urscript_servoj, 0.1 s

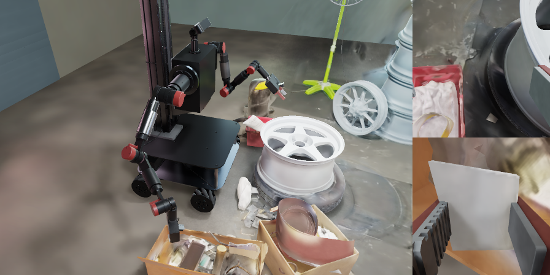R joints 84 -42 -68 -52 50 85 -74, 169 -696 191, -11 14 -98, 51 -84 -18, 33. L joints -97 -84 109 -134 8 94 -19, 542 398 503, 73 0 -68, 2 -100 1, 70. Torso joints 119. Base. Camera 637 -1592 1467, -26 78 -56, 95 31 0
servoj([1.4644, -0.7366, -1.1868, -0.9141, 0.8811, 1.4768, -1.2984]) # right
rq_move(136) # right
servoj([-1.6924, -1.4722, 1.8994, -2.3372, 0.1398, 1.6484, -0.3278]) # left
rq_move(0) # left
set_torso([0.119])
set_base([0.000, 0.000, 0.0000])

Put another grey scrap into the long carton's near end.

servoj([1.4646, -0.7387, -1.1868, -0.9085, 0.8843, 1.4647, -1.2986]) # right
rq_move(177) # right
set_base([0.000, 0.000, -0.0002])
